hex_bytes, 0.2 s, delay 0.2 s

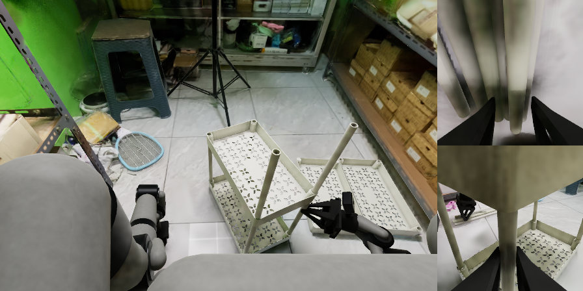R 266 602 318, -93 7 36, 36 0 93, 14. L -209 800 274, 5 97 -26, 98 0 19, 36. Base. Camera 827, 0 72 70, 100 -1 0

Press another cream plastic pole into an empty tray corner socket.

800800800800800800FFF8088007FE7F6804800997800800800
